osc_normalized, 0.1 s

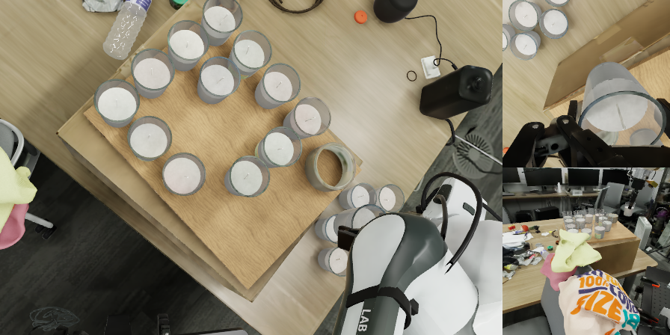R 447 -370 392, 16 6 -98, -25 97 1, 68. Camera 447 12 1114, 12 -25 -96, -1 -97 26

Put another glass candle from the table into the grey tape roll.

[0.126, 0.013, 0.007, -0.003, -0.003, -0.082, 0.31]
